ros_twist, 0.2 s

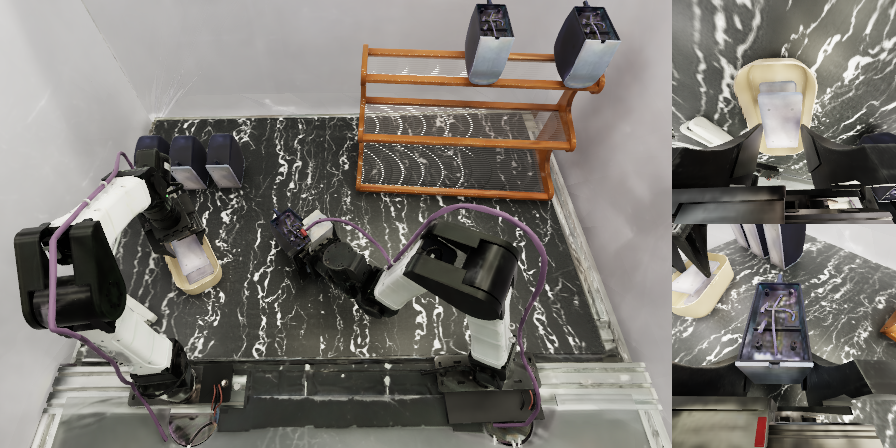R 279 58 55, 74 62 -25, 65 -76 1, 61. L 297 330 60, 18 11 -98, 48 -88 -1, 59. Camera -139 -20 849, 51 0 -86, -4 -100 -2

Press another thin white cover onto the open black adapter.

right_twist: {linear: {x: 0.000, y: 0.000, z: 0.000}, angular: {x: 0.00, y: 0.00, z: 0.00}}
right_gripper: {position: 0.040}
left_twist: {linear: {x: 0.034, y: -0.161, z: 0.150}, angular: {x: -0.05, y: 0.11, z: 0.39}}
left_gripper: {position: 0.040}
